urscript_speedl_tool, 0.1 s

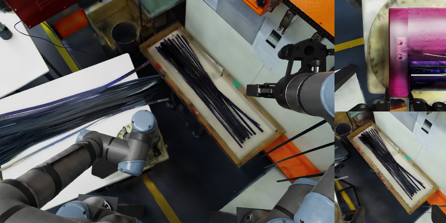R 248 559 274, 1 88 47, 100 2 -5, 88. L -95 975 229, 1 100 0, -37 0 93, 23. Camera 1072, -4 93 36, 100 4 0

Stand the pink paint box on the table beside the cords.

speedl(in_tool([0.000, 0.000, 0.000, 0.00, 0.00, 0.00]), a=5) # right
rq_move(0) # right
speedl(in_tool([0.028, 0.427, -0.013, 0.00, 0.00, 0.00]), a=5) # left
rq_move(255) # left
